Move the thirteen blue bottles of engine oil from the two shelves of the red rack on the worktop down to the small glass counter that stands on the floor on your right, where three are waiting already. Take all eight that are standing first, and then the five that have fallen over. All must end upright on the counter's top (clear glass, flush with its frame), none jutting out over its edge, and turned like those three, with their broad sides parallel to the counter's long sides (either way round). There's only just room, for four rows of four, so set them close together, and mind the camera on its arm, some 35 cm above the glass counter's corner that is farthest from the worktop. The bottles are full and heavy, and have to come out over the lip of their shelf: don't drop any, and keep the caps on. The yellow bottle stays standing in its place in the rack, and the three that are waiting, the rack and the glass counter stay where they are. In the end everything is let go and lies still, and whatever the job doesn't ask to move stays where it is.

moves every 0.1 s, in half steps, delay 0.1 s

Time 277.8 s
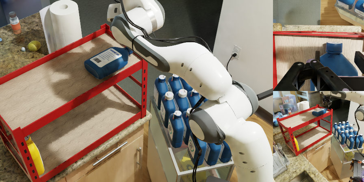C546 R491723534493594533563530429064e564695417

R503498497
R503500497
R501502496
R501502496
R501502496
R501502496
R501502496
R501502496
R501502496
R501502496
R501500496
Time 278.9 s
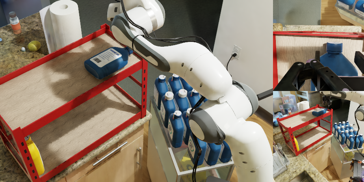C546 R492722534493594533563530429064e564695417

R501498496
R501498496
hold
hold
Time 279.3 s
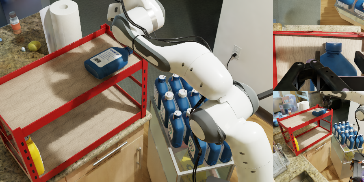C546 R492723533493594533563530429064e564694417

hold
hold
hold
R499500504
